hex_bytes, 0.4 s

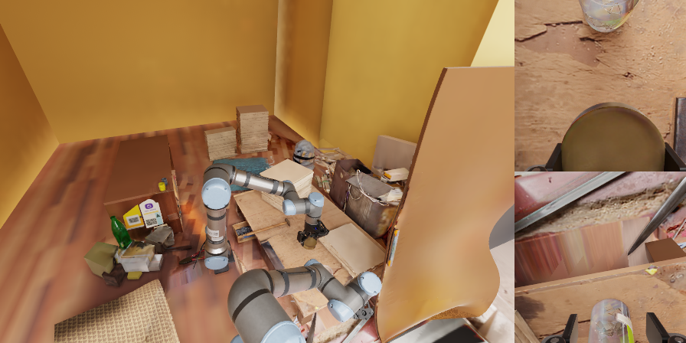R 375 1053 602, -4 93 37, -98 4 -19, 61. L 280 1036 896, 0 100 0, -92 0 -40, 81. Camera 1210, 0 54 84, 100 0 0

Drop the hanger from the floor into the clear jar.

9FF96F8CA986574B0B001A287FD7FF8008008008A5
